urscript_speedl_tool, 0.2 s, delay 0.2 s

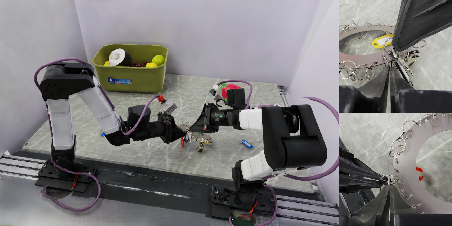R 88 591 652, -77 42 48, 62 66 43, 1. L 49 607 642, 90 15 41, 43 -16 -89, 3. Camera 705, 0 62 78, 100 0 0

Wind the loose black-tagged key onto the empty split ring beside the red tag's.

speedl(in_tool([-0.009, 0.003, 0.003, 0.01, 0.05, 0.00]), a=5) # right
rq_move(255) # right
speedl(in_tool([-0.001, 0.002, 0.001, 0.00, 0.00, 0.00]), a=5) # left
rq_move(253) # left
